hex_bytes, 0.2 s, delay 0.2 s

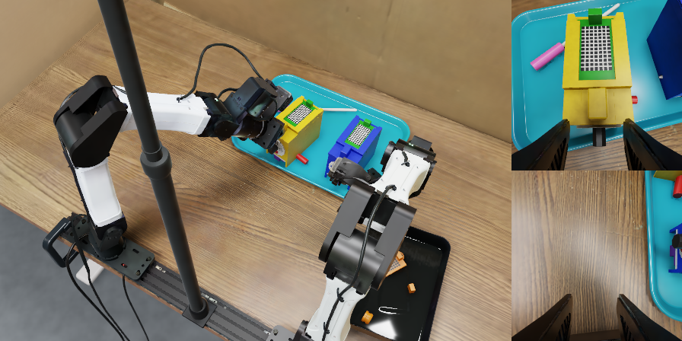R 186 945 551, -45 86 25, 50 1 86, 31. L 35 923 749, 47 72 51, 73 0 -68, 41. Camera 1067, -1 83 56, 100 1 0

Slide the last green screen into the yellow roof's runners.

80080080080080080000C7547CC76780D7F08063A6
